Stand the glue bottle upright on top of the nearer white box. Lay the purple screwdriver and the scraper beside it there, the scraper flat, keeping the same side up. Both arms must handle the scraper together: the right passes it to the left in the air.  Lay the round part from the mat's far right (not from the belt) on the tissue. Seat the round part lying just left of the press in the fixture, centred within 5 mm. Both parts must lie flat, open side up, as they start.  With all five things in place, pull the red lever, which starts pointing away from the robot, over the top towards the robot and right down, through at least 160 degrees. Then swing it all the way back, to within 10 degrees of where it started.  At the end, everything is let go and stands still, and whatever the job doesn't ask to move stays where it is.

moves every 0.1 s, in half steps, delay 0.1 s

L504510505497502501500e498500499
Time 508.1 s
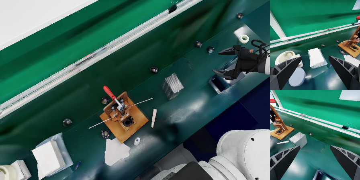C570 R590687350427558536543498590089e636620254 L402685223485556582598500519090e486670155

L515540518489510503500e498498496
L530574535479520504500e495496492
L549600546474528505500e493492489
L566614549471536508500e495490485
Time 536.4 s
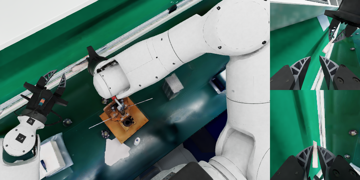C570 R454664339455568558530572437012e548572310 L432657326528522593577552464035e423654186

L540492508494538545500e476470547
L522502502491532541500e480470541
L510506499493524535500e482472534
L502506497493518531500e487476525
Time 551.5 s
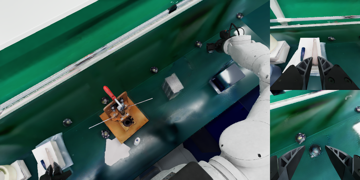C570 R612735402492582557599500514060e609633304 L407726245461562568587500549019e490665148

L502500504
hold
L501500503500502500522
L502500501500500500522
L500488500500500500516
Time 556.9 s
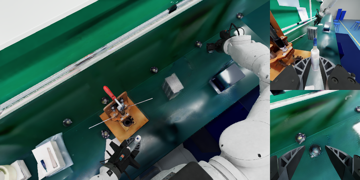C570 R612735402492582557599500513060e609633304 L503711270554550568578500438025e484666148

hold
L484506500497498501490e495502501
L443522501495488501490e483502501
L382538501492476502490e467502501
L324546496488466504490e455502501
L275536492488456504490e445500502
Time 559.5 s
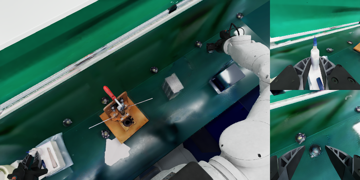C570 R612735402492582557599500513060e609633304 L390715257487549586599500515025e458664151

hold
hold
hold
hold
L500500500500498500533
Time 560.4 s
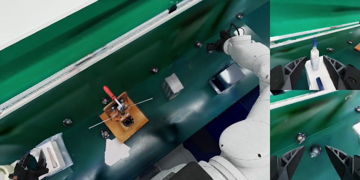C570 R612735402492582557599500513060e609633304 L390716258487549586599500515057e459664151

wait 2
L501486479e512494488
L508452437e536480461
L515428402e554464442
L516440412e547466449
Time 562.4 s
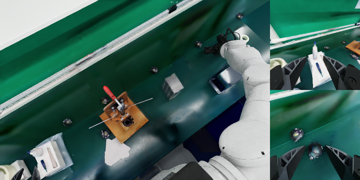C570 R612744402492582557599500513060e602641306 L393703241487549586599500515058e467658142

R499498502500500500472
R500498500500500500472
R500498500500500500485
R501500498500500500491
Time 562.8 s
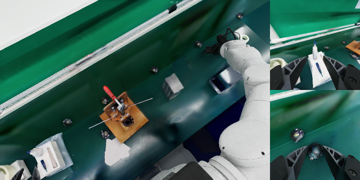C570 R612744402492582557599500514042e602641306 L393703241487549586599500515058e467658142

R501500498500500500491
R501500498500500500491
hold
hold
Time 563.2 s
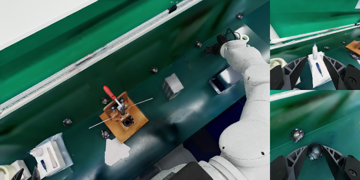C570 R612743402492582557599500514042e603640305 L393703241487549586599500515058e467658142

hold
R502494501e504494500
R506476501499504502490e518480497
R511446505498506503490e537458492
R510416506497506505490e552440484
R508394507e557426479
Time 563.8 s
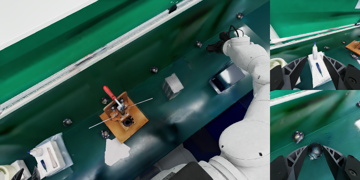C570 R614736402493583555599502510042e608634304 L393703241487549586599500515058e467658142

R498376508e557420471
R491368506504496500490e550420467
R486374503505492499490e541426467
R489398495504494498490e530442469
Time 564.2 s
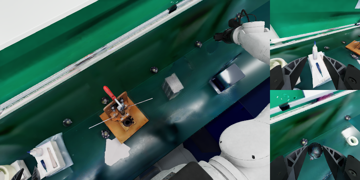C570 R613712402492583556599502511042e618619299 L393703241487549586599500515058e467658142

R491438495502496497490e517464480
R494474499e507486492
R497496501
hold
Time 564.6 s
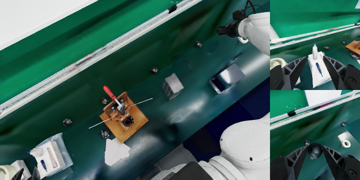C570 R612701402492582557599500513042e622612295 L393703242487549586599500515058e467658142

hold
hold
R496502495500496500490e501498498
R481510486503490499490e504492493
R463522468505482499490e509486489
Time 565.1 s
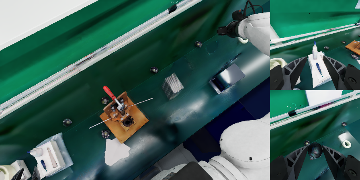C570 R611701401491581557599500515042e622612295 L393703242487549586599500515058e467658142

R441534443503472499490e512480484
R426542418502464501490e512472479
R411546392502458508490e513466478
R402546361497456512490e512462477
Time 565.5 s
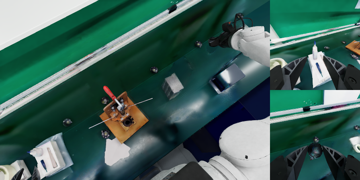C570 R597707389477578558593500537042e624607292 L393703242487549586599500515058e467658142

R399538336495458516490e510458476
R394522321493460524490e507456476
R397506311491464527490e505458477
R407488317491470527490e503458480
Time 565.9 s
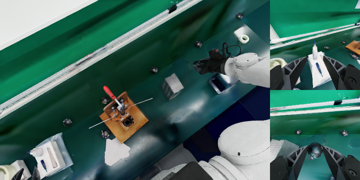C570 R575713356449573545576514563042e626599287 L393703242487549586599500515058e467658142

R419474334490476529490e499462483
R433468363492484525490e498468487
R452470398493490519490e498476492
R472478438494494513490e499486495
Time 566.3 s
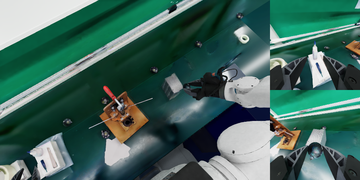C570 R559707326430563532561531573042e626592284 L393703242487549586599500515058e467658142

R491492476e499494497
R499498495
hold
hold
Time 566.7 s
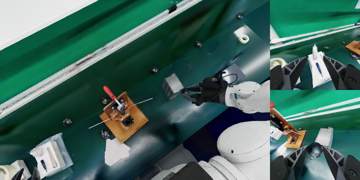C570 R556705321427561530559534573042e626591284 L393703242487549586599500515058e467658142

hold
R492504493498498499490e501504503
R477516479496492500490e502518508
R453528462492484502490e502538515
R432540447488478504490e502556524
R415548432486470503490e496572533
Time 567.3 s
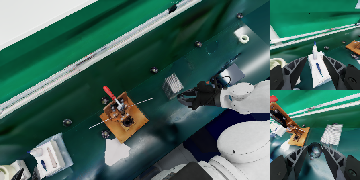C570 R550710314424562521552538577042e626596286 L393703242487549586599500515058e467658142

R400552418486462503490e489584538
R387548408488456504490e479594543
R382544398492452502490e465598546
R380538397497448501490e451600550
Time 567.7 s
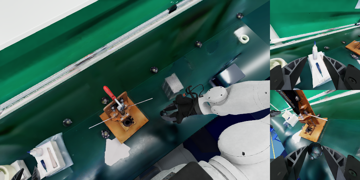C570 R530721295422563491528546584042e622614294 L393703242487549586599500515058e467658142

R380532397504444500490e436598552
R386528403512442500490e419592552
R391522410516442500490e407584549
R397516423521446501490e399574544
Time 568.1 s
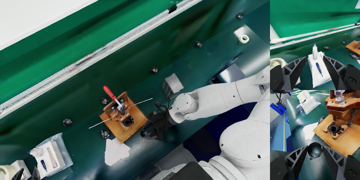C570 R507728274434565464491541591042e608633304 L393703242487549586599500515058e467658142

R404510435527448502490e393560538
R408504447531452503490e392548531
R413498459533458504490e394536524
R421494468532464505490e401524517
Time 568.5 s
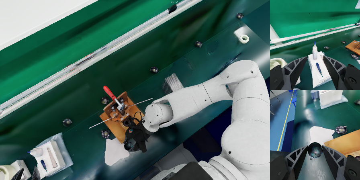C570 R489731262449574456458523588042e588645311 L393703242487549586599500515058e467658142

R432492477529472506490e413516513
R442490484526478507490e430508507
R458490488520484505490e447504503
R475494494511490502490e468502502
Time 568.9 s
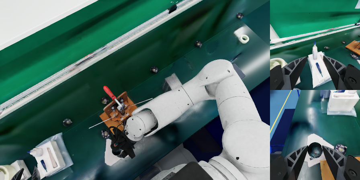C570 R476729257454581463441504581042e571648313 L393703242487549586599500515058e467658142

R488498500e487500502
R495500504
R498500503
hold
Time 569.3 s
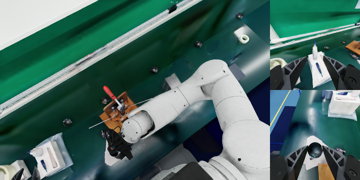C570 R474729256455582464438501579042e568649313 L393703242487549586599500515058e467658142

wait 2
R496528502e493508496
R497582501e477520488
R507598497e473522486
R510556499e486512492
R503514499
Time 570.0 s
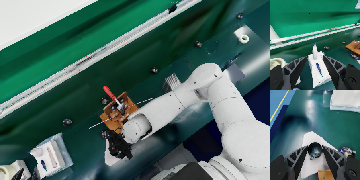C570 R474741257455582464439501579042e564651312 L393703242487549586599500515058e467658142

hold
hold
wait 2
R500500500500500500517
R500500500500500500517
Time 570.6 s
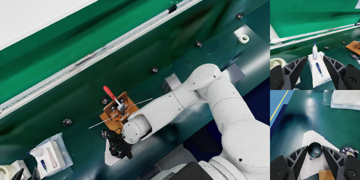C570 R474742257455582464438501579044e564652311 L393703242487549586599500515058e467658142

R500488500500500500511
R500476500
R500472500
R499472502
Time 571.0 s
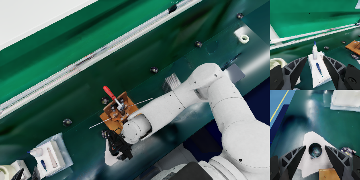C570 R474740257455582464438501579058e564651312 L393703242487549586599500515058e467658142

R499470502
R499472502
R500484500
R500494500
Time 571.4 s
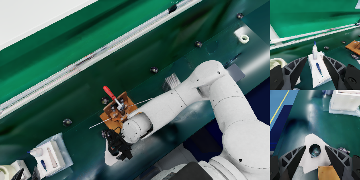C570 R474735257455582464438501579058e566649313 L393703242487549586599500515058e467658142

hold
hold
R513474513e527490505
R543418538497502501500e580466511
R566376554e616444510
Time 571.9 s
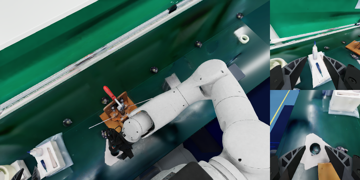C570 R476730258456582464438502579058e570647314 L393703242487549586599500515058e467658142

R557394549503502502500e598448504
R525450524e545476499
R505488503
hold
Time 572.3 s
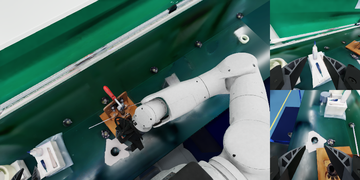C570 R485714266455582465439500579058e585640315 L393703242487549586599500515058e467658142

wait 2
R510504499497498498500e502496501
R528514500487498487500e503484507
R552526511475502476500e504470512
R568524523465508469500e508458514
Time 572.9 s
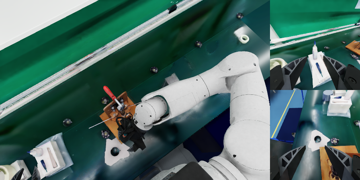C570 R489715264460581457438511578058e585637316 L393703242487549586599500515058e467658142

R573512537457514467500e513448513
R565490556454520472500e516442512
R551466578453528481500e518440509
R533446595455534489500e523440505
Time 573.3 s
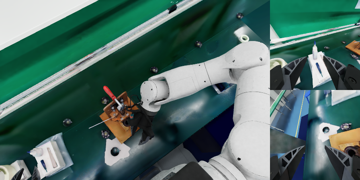C570 R502714271470569434452549573058e587627318 L393703242487549586599500515058e467658142

R520432610459536498500e523446500
R510426614467536508500e523454497
R509432608478532513500e522460495
R510444588486524512500e518470494
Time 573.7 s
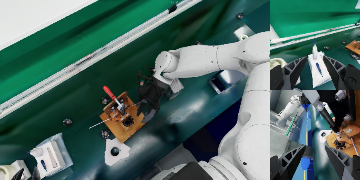C570 R506698291451546426468569564058e592617318 L393703242487549586599500515058e467658142

R506466555493516508500e511484497
R504488524498506503500e505494499
R501498505
hold
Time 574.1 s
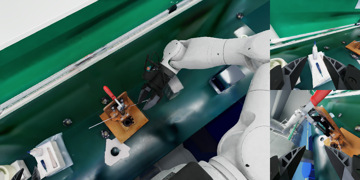C570 R507692300443539428470571563058e594613317 L393703242487549586599500515058e467658142

hold
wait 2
R497498505495504497500e499502502
R486490519481514489500e490508505
R471482536464524483500e476516509
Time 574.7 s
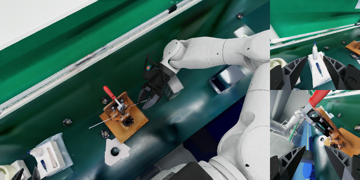C570 R506691302441538428473575561058e593614318 L393703242487549586599500515058e467658142

R457470551450530479500e467524513
R445460563441534481500e462530512
R439450573439536489500e462532509
R445452574442532495500e464532506
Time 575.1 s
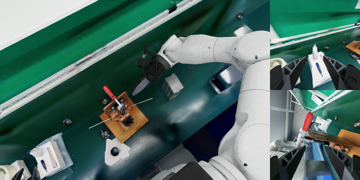C570 R496683313429518432496595529058e587619320 L393703242487549586599500515058e467658142

R456460565452524499500e469528505
R472476542472514500500e483518501
R490492517491506499500e496506500
R500498504
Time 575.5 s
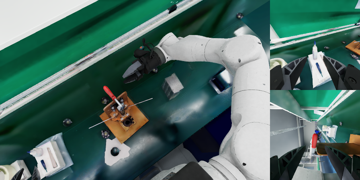C570 R488675324419500441499600501058e581624321 L393703242487549586599500515058e467658142

hold
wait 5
L497472501e501498498
L497418501e501494494
L500404500e502492492
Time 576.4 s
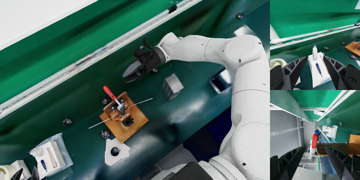C570 R488675324419500441500600501058e581624321 L393699242487550586599499515058e467658142

L501448498e503494495
L501490498
hold
hold
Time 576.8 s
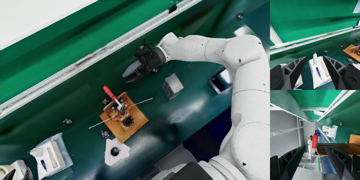C570 R488675324419500441500600501058e581624321 L393690242487549586599500515058e468657141

hold
L508514502498500499500e504502500
L527546509494502499500e513508506
L556586523490506497500e524516510
L588612540490510494500e536524517
L618624556491512495500e544530524
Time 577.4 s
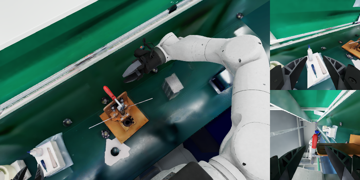C570 R488675324419500441500600501058e581624321 L401702245490554583599500512058e471660143

L647618570493516496500e552530527
L669604579496522495500e551530531
L676574588502524497500e550528533
L669550588505524499500e547524534
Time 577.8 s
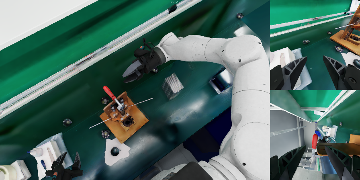C570 R488675324419500441500600501058e581624321 L431726259502559581600499499058e481665148

L652526581509522501500e541518529
L619508565509516501500e532512524
L572500539504508500500e519508514
L526498518e508504507
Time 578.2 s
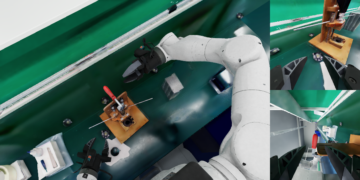C570 R488675324419500441500600501058e581624321 L459731273513555582599500485058e488669153

L503498507
hold
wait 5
L503514507e494506506
L505544522e482516522
